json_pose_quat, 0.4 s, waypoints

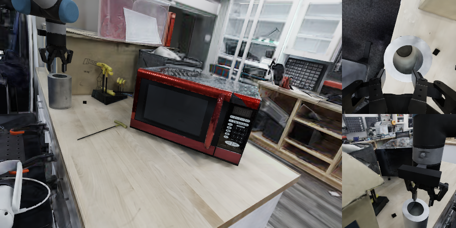R 397 441 193, 0 0 -100, 97 26 0, 47. Camera 255 -587 439, 60 71 -37, 80 -57 19
{"arm": {"position": [0.397, 0.441, 0.193], "rotation": [0.001, 0.608, 0.794, -0.001], "gripper": 0.047}}

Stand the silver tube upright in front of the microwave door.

{"arm": {"position": [0.371, 0.456, 0.138], "rotation": [0.001, 0.608, 0.794, 0.000]}}
